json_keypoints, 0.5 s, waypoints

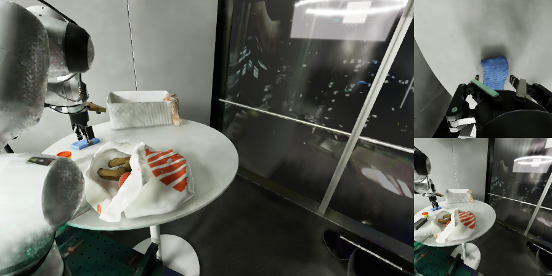R 492 504 11, 0 1 -100, -19 -98 -1, 88. Camera -60 -342 488, 84 32 -44, 38 -92 6
{"arm": {"points": [492.1, 502.8, 131.4, 501.9, 556.7, 11.9, 481.7, 451.1, 11.0]}}

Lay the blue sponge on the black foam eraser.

{"arm": {"points": [492.7, 502.6, 131.7, 497.5, 530.2, 11.9, 487.4, 477.3, 11.4]}}
